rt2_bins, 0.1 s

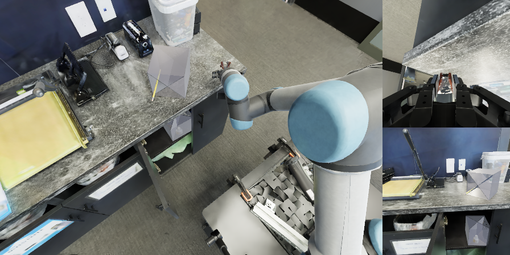R 730 -88 454, 64 -46 -62, 58 81 -1, 22. Camera 298 384 1147, 37 -25 -89, -56 -83 0

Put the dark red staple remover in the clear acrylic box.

0 126 139 128 129 129 126 254
